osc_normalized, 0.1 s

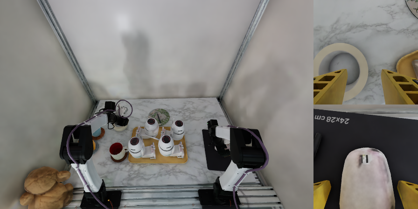R 273 -433 20, 2 -61 -79, -100 -3 -1, 88. L 457 253 85, 50 -24 -83, -42 -91 1, 44. Camera -116 -2 841, 69 1 -72, -1 -100 -2

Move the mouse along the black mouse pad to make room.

[0.006, -0.001, 0.002, -0.003, -0.004, 0.002, -0.88, 0.005, 0.007, 0.008, -0.001, -0.007, 0.003, 0.03]
